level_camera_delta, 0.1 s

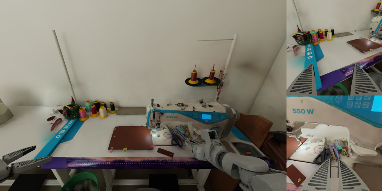R 258 527 463, -14 56 82, 99 1 17, 21. L -466 473 351, 37 47 80, 91 0 -41, 119. Base. Camera 582, 0 45 89, 100 0 0

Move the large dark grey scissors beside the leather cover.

R490500503500500500501 L500500500500500500501 B500500500
